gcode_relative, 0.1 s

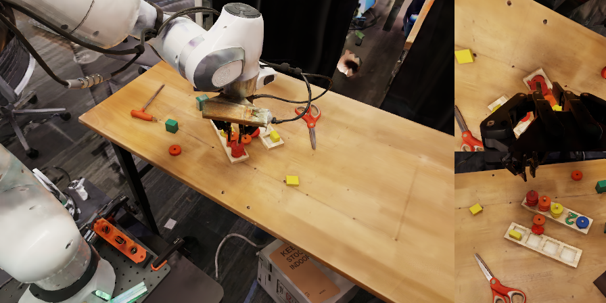R 472 -66 104, 1 2 -100, -48 88 1, 20. Camera 20 -427 698, 50 43 -75, 65 -76 0

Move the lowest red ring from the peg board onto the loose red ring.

G91 G1 X2.5 Y0.7 Z-1.3 A0.0 B0.1 C0.5 S60.1
